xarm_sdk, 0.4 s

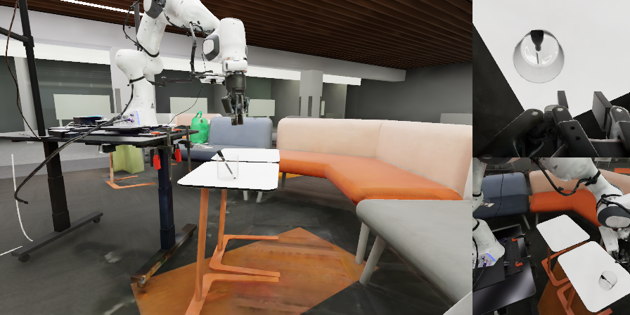R 612 -321 209, 4 1 -100, 39 92 3, 32. Camera 859 -1233 256, -26 95 -19, 96 27 0
arm.set_servo_cartesian([611.9, -321.3, 209.3, 178.4, 1.7, 157.1])
arm.set_gripper_position(310)

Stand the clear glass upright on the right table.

arm.set_servo_cartesian([597.6, -318.7, 215.8, 179.7, -0.1, 157.0])
arm.set_gripper_position(309)
